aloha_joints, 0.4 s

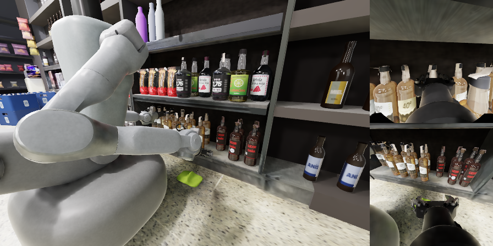R joints -107 76 56 114 8 -14 -32, 300 -342 127, 78 20 -59, 27 -96 3, 97. L joints 46 -69 -5 -72 -25 -12 -6, 699 179 231, 98 -18 -1, -18 -98 0, 29. Camera -320 -655 517, 79 54 -29, 56 -83 0
[0.801, -1.198, -0.087, -1.253, -0.431, -0.214, -0.106, 0.30, -1.874, 1.328, 0.979, 1.996, 0.142, -0.249, -0.558, 1.00]

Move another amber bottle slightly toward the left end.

[0.794, -1.198, -0.091, -1.263, -0.424, -0.221, -0.109, 0.00, -1.874, 1.328, 0.979, 1.996, 0.142, -0.249, -0.558, 1.00]
